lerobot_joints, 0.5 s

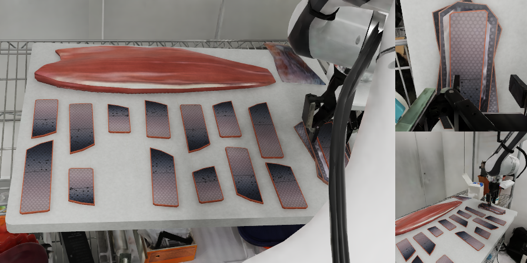R joints -20 47 -3 -94 5 142 -26, 629 -264 77, 1 1 -100, 1 100 1, 63. Camera -126 180 744, 74 -18 -64, -13 -98 13
{"j1.pos": -20.0, "j2.pos": 47.0, "j3.pos": -3.5, "j4.pos": -94.1, "j5.pos": 5.0, "j6.pos": 141.7, "j7.pos": -26.3, "grip.pos": 72}

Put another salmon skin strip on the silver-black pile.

{"j1.pos": -12.9, "j2.pos": 49.7, "j3.pos": -4.0, "j4.pos": -89.4, "j5.pos": 4.5, "j6.pos": 139.2, "j7.pos": -18.1, "grip.pos": 72}
